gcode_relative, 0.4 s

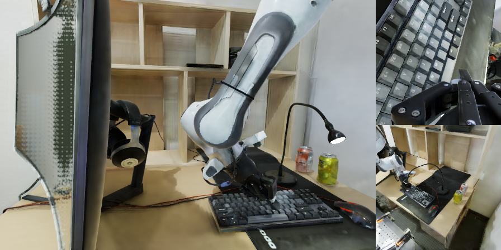R 428 106 67, -25 -66 -71, -83 -23 51, 0. Camera 23 414 351, 97 -16 -15, -16 -99 1

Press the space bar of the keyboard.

G91 G1 X0.7 Y-0.3 Z-8.5
